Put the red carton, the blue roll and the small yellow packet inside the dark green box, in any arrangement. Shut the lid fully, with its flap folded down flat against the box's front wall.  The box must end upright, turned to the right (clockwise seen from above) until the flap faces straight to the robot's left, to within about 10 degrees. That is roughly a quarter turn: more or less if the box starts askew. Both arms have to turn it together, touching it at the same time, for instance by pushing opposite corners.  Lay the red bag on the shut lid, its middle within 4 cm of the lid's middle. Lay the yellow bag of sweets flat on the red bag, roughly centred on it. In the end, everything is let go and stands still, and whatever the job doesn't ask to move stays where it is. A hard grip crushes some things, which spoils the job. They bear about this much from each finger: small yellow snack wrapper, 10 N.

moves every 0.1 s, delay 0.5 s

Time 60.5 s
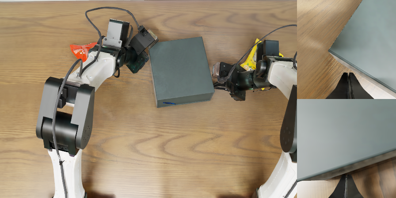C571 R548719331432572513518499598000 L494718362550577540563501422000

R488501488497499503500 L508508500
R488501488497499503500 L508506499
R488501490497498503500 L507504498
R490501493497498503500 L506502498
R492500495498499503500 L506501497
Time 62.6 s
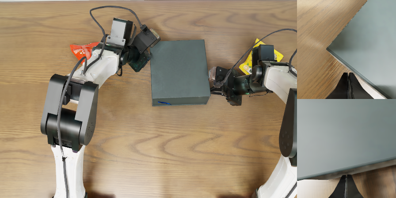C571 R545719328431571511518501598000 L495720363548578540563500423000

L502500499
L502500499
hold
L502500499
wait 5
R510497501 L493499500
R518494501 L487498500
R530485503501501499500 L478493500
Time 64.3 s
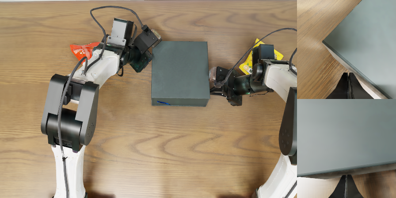C571 R546717327429570508516505599000 L498720362553576537560496420000

R536479514493541492511 L436459513505476509514
R535490508486546493509 L435468510503470510508
R536497505482550495512 L432479506499464511518
R538499506482553495508 L428485505497459512513
R539500507483554494512 L426488504496457512518
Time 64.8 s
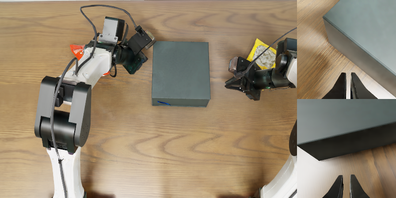C571 R558707333431569522533502595010 L491714358555577531560490420010

R540501508484555494509 L424488502496456512512
R540504507486555493512 L423489501496455512518
R542506506487556493508 L422491499496455513513
R544506506488557492512 L422494498496455513518
R546506508489557491509 L422496497497455513512
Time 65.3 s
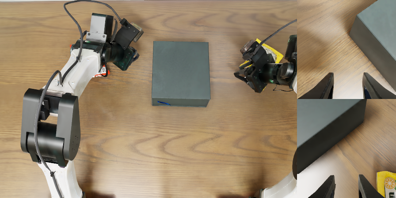C571 R566703340451575544575510566029 L482708357544580541579488439036

R548504512491557490512 L422497496497455513518
R550504514491557490508 L422497495497455514513
R548506511492553490512 L425495496498458514518
R547503510494549489508 L427494497499461514512
R542499507497540489500 L434492500500467514506
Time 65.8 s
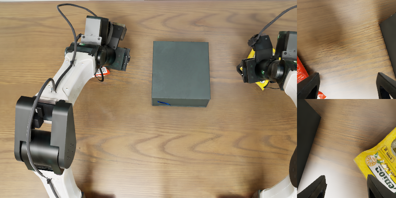C571 R572706344481585549598514514048 L471709355523587543596487475066

R537496505499532489500 L439491503502472513500
R532494502500523490500 L446489506503478513500
R527494500501516491500 L450488507504482513500
R524494498501512492500 L452489506504485513500
R523495497501509492500 L454490505503487512500
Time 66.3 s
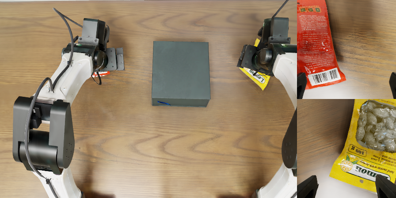C571 R580710350509592538592507462063 L460712352505592538599490510090

R522495497501508492500 L454490505503488512500
R522495497501508492500 L455490505503488512500
R520495498501507492500 L460490505503489512500
R516495498500505494500 L472491503503492511500
R513496498500504495500 L481492502502495509500
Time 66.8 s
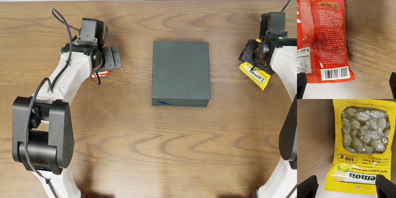C571 R582710351515592536586506450063 L458712352501592538598491518090

R509496499501502497500 L487494501502497507500
R506497500 L491494501502498505500
R502498500 L494495501501499503500
R500498500 L497495501
R499498500 L499495501
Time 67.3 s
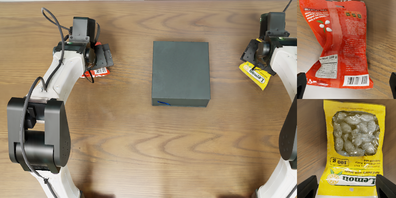C571 R586709351522591535584500445063 L449711353491592539596498527090

R499498500 L501496501
R499498500 L501497500
L501497500
L501498500
hold
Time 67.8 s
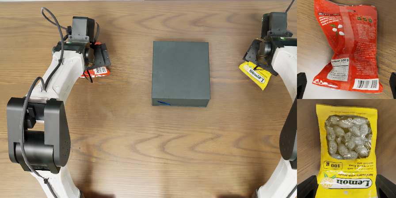C571 R588709351524591535583499444063 L447710353487591540596502529090

hold
hold
hold
R502504501 L501505503500500499500
R504510502500501500500 L501509505500499499500
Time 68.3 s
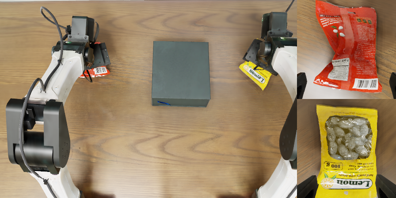C571 R588709351524591535583500444063 L447709353487591540596501529090

R508519504 L501517509
R510527507497501501500 L501526513500498499500
R511538507495501501500 L500538512498498499500
R510547508494501501500 L500549507495497500500
R505545509496500501500 L499551502494497500500
R503541508497499501500 L499549500495498500500
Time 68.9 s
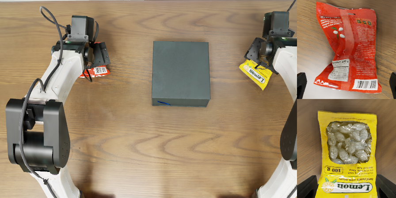C571 R590708353525589539582502443063 L447708356487589543596500529090

R501537506497499501500 L499543499496498500500
R500537503495499501500 L499542496495498500500
R499532501495499502500 L498540493493498500500
R499527502496499502500 L498537492493498500500
R499520503497499501500 L498532492494498500500
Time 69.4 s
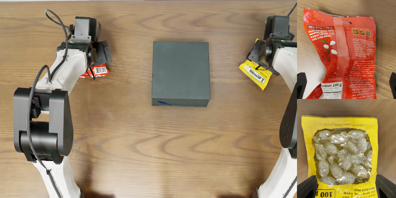C571 R593718356526589538581501442063 L447717361487589544596499530090

R499517502497500501500 L499527493495499500500
R498516502497500501500 L499525493495499500500
R498516502497500501500 L499525492495499500500
R498515502497499501500 L499525493495499500500
R499516502497499501500 L499525492495499500500
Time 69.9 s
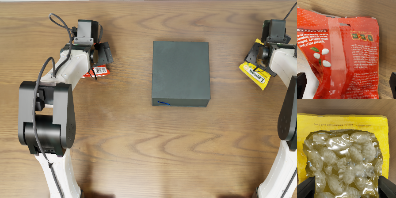C571 R594725357525589537582501442063 L447722362487589544595499530090

R498515499497500501500 L499522492495499500500
R498514497497500501500 L500514494497499500500
R498513495497500501500 L500508495
R498512495497499501500 L500505496
R498511494497500501500 L500504496
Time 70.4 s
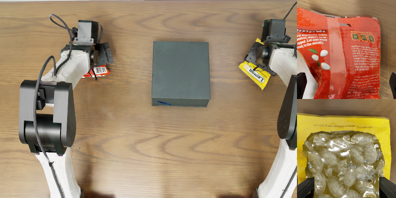C571 R594725359525589537582501442063 L447725362487589543595500530090

R499509495497500501500 L500503497
R498509494497500500500 L500502498
R499508495
R499506495
R498506495
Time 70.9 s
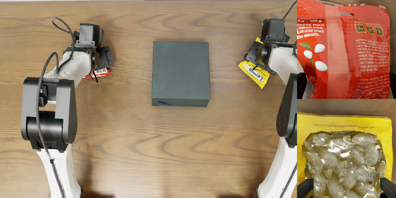C571 R594726359525589537582501442063 L447728361487590541595500531090

R498506495
R498506495
R499506495
R499506495
R498506495
R498506495
R498506495
R498506495
R498506495498500501495 L500500500500500500495
R498506495498500501495 L500500500500500500495
R498506494497500500494 L500500500500500500494
R499506494497500500494 L501500500500500500494
R499506495498500500494 L500500500500500500494
R499506495498500500494 L500500500500500500494
